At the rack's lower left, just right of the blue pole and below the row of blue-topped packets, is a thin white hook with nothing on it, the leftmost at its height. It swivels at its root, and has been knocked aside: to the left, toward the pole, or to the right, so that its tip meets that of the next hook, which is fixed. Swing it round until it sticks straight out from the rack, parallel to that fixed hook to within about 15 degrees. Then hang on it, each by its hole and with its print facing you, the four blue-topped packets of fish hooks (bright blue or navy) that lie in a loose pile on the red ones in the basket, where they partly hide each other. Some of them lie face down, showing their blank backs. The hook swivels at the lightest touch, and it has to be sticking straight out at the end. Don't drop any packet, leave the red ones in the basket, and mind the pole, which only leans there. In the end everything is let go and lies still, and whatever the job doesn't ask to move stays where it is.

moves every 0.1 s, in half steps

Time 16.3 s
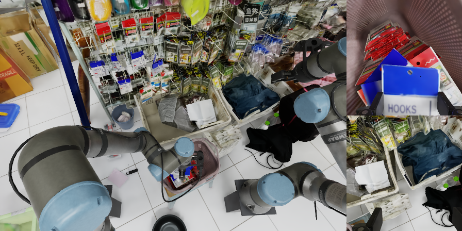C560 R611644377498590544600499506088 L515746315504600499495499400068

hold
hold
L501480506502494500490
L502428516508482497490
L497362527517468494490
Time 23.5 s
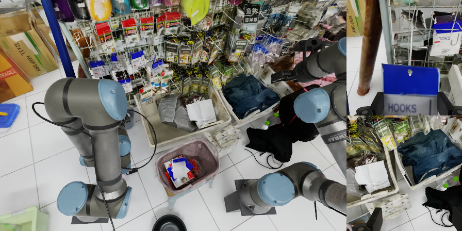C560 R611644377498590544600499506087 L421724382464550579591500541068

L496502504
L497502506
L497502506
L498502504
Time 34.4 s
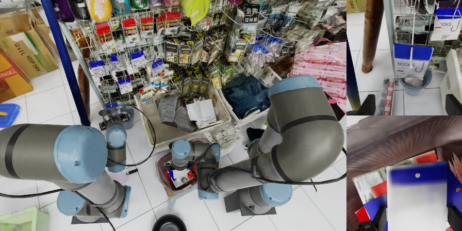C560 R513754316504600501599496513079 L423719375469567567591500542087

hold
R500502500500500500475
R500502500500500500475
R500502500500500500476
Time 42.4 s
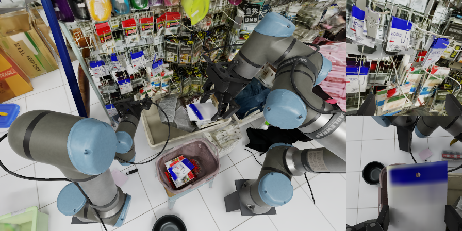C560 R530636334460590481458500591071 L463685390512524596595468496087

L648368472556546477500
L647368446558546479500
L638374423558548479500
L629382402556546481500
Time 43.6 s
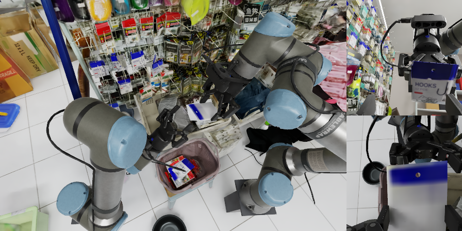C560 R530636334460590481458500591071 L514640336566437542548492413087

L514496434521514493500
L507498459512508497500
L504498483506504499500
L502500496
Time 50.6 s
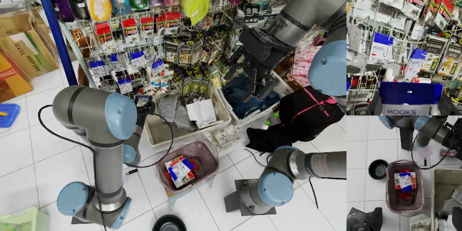C560 R545612336460590481458500591087 L461691389509510599596471494071

L284678497431436530490
L309654466437444528490
L343622450446454524490
L383586449460466519490
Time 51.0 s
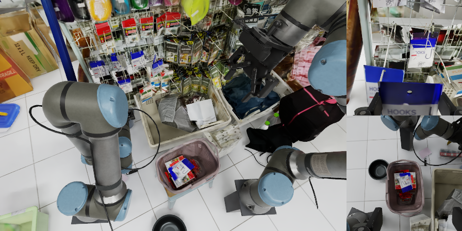C560 R545612336460590481458500591087 L430716385475543587594491532071

L429550462475480513490
L470522481489492505490
L493506493
hold
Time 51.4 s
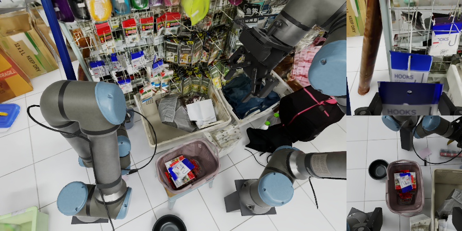C560 R545612336460590481458500591087 L421722380465550579591500541071

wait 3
L497498506
L495496513
L494496517
L495496513
L495498513
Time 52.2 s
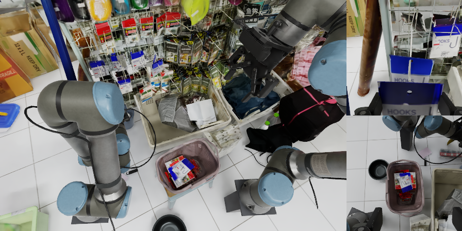C560 R545612336460590481458500591087 L420722382465550579591500541071

L495498513
L495498513
L495498511
L497498508
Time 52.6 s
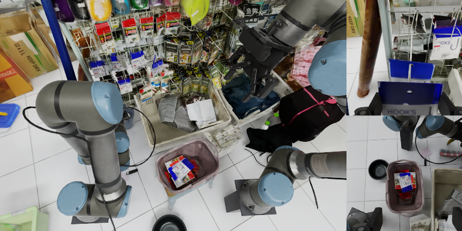C560 R545612336460590481458500591087 L420721384465550579591500541071

L497500508
L499500506
L497500506
L499502506
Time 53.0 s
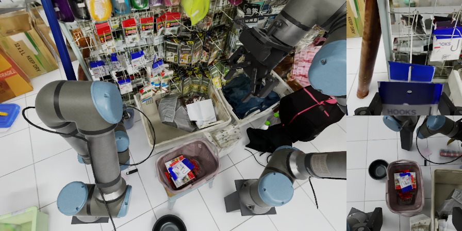C560 R545612336460590481458500591087 L419721385465550579591500541071

L497502506
L499502506
L498500504
L499500506
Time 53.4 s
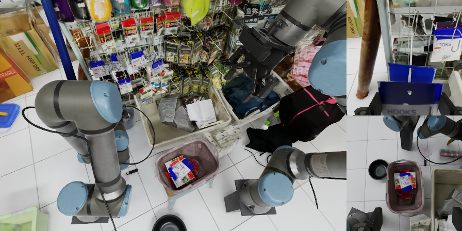C560 R545612336460590481458500591087 L419722386465550579591500541071

L499502506
L497500506
L499502506
L497500506
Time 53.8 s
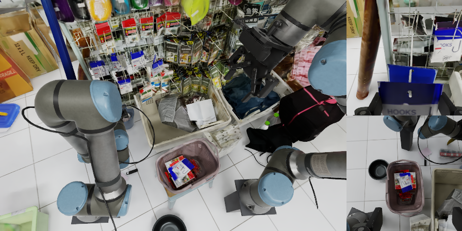C560 R545612336460590481458500591087 L418722387465550579591500541071

L499500506
L498502504
hold
hold
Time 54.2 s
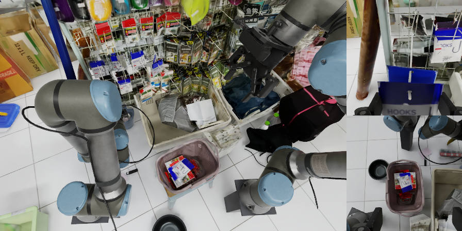C560 R545612336460590481458500591087 L418722388465550579591500541071

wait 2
L497502508
L494504517
L492506521
L492504519
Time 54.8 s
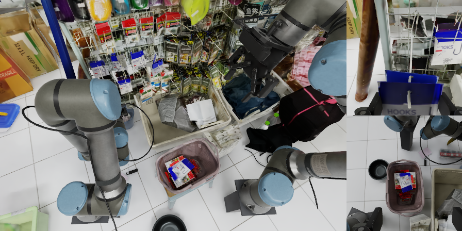C560 R545612336460590481458500591087 L417722390465550579591500541071

L494504515
L494502515
L495502513
L495502511
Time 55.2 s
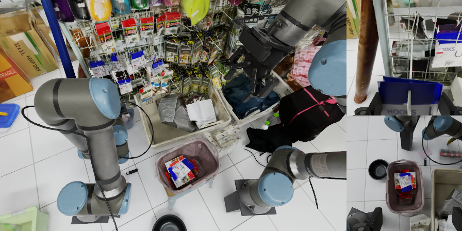C560 R545612336460590481458500591087 L416723393465550579591500541071

L497502508
L497502508
L497500510
L497500508
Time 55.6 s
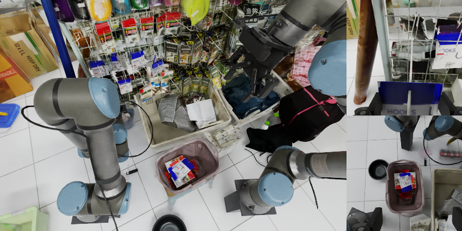C560 R545612336460590481458500591087 L416723395465550579591500541071

L497500508
L497500506
L497500508
L499500506
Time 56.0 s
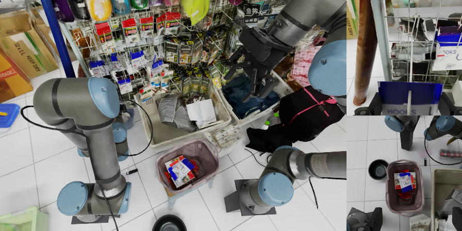C560 R545612336460590481458500591087 L415723396465550579591500541071

L498500504
L500500502500500500516
L500500500500500500516
L500500500500500500516
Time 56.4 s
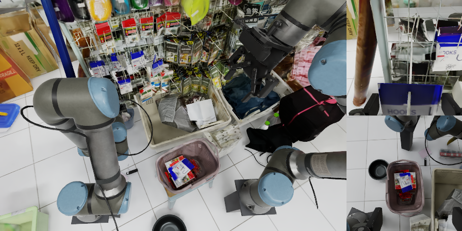C560 R545612336460590481458500591087 L415723396465550579591500541083

L500500500500500500508
hold
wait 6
L502492496
L503484492
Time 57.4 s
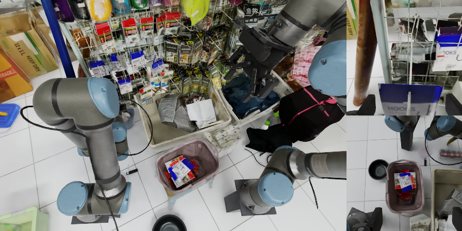C560 R545612336460590481458500591087 L415722396465550579591500541087

L503484492
L502492498
hold
hold
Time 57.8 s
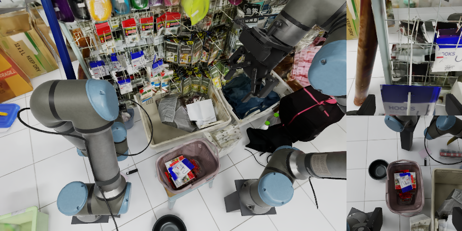C560 R545612336460590481458500591087 L415721395465550579591500541087

hold
L502498496
L508494485494500497500
L516490466489500493500
L524486449483500492500
L528490434483498492500
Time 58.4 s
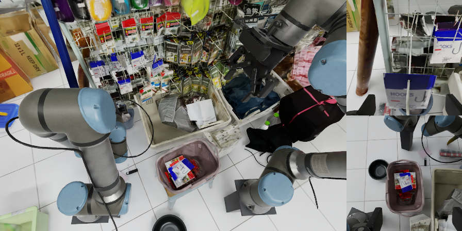C560 R545612336460590481458500591087 L418719389467557575591500541087

L528492426481498492500
L523496425483498492500
L519498435485500494500
L513502456491500495500
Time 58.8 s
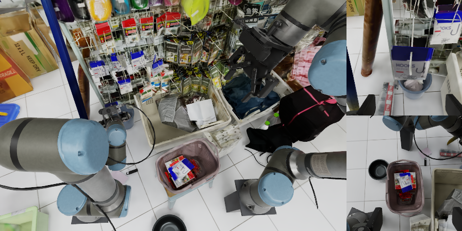C560 R545612336460590481458500591087 L422718376469566568591500542087

L506502479
L501502494
hold
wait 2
L506502501498502500500
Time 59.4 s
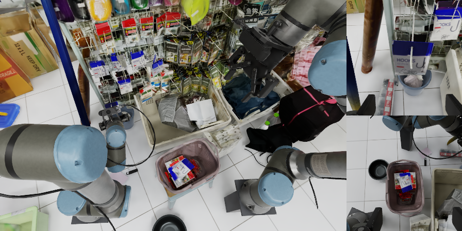C560 R545612336460590481458500591087 L423719375469567568591500542087

L521508504494506501500
L545512509490514501500
L570518514486522500500
L592522513480530500500
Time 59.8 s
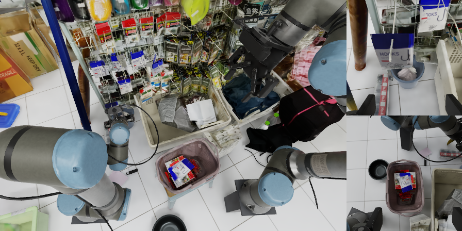C560 R545612336460590481458500591087 L430721376474571566594502535087

L614526507476536501500
L631526497472540501500
L645524485470544502500
L654520472468548502500
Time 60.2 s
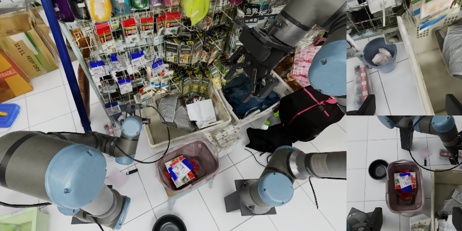C560 R545612336460590481458500591087 L456727375491583555600507506087

L662516453466550504500
L661510433466552506500
L657502415466552506500
L647494398467552508500
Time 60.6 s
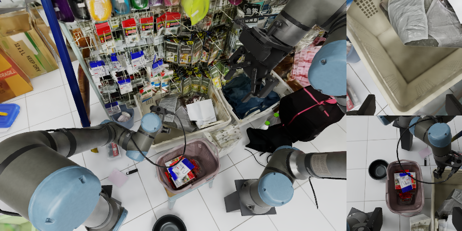C560 R545612336460590481458500591087 L484728362503593537596508472087

L636488387467548508500
L620482377467548510500
L604476373469544510500
L588472375473542509500
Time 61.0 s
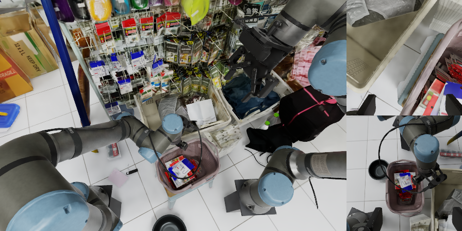C560 R545612336460590481458500591087 L506725340504599515583505444087

L569470381477536509500
L554472393479530509500
L538474411483524508500
L526480434489518505500
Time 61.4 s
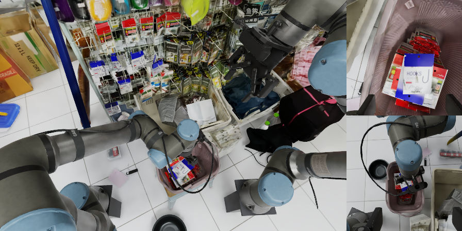C560 R545612336460590481458500591087 L515721321501600502571501430087

L515488460492512503500
L508492483498506500500
L504496496
hold
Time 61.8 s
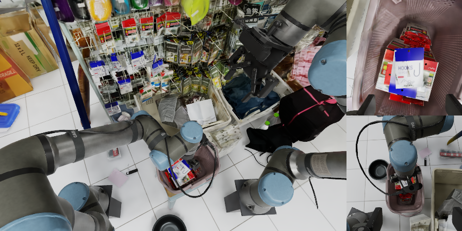C560 R545612336460590481458500591087 L516719317500600500568500427087

hold
hold
L502516500
L506554501
L506600501
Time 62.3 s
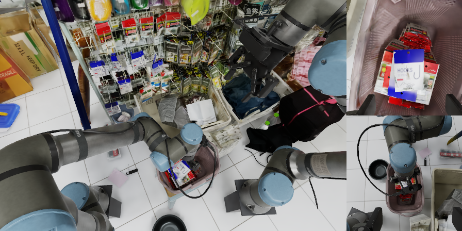C560 R545612336460590481458500591087 L517725318500600500568500427087

L504626498
L497620492
L495586493
L495542495
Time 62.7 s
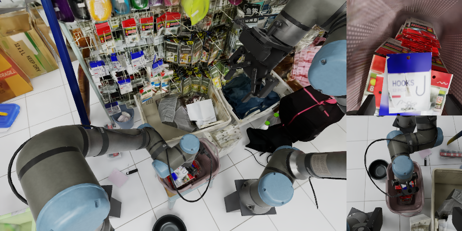C560 R545612336460590481458500591087 L517744317500600500568500427087

L500512498
hold
hold
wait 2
L502512504500502500488
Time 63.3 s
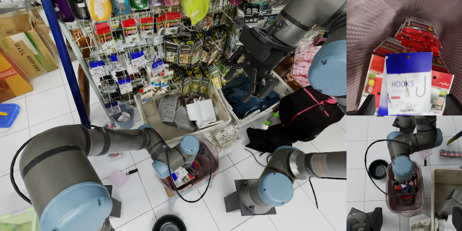C560 R545612336460590481458500591087 L517745316500600500568500427087

L505522507500500500488
L507526507502500500489
L507526507
L507524507
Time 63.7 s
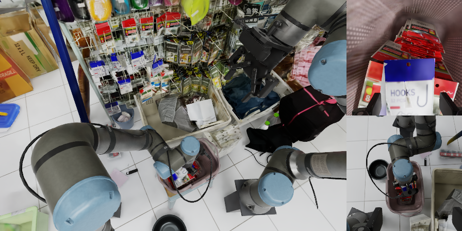C560 R545612336460590481458500591087 L518749318500600501568501427075

L505526505
L505516505
L502516504
L500516502
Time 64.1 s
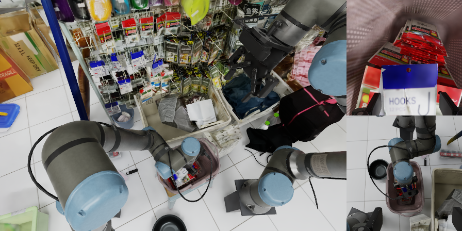C560 R545612336460590481458500591087 L519752318500600501568501427075

L500514500
L498510500
L498508500
L498506500
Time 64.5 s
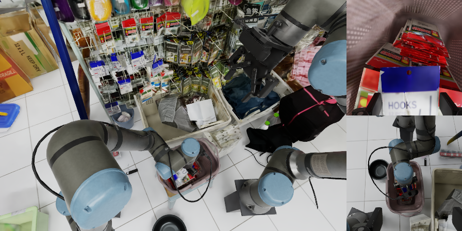C560 R545612336460590481458500591087 L519754318500600501568501427075

L498504500
L498502500500500500479
L498502500500500500479
L500502500500500500479
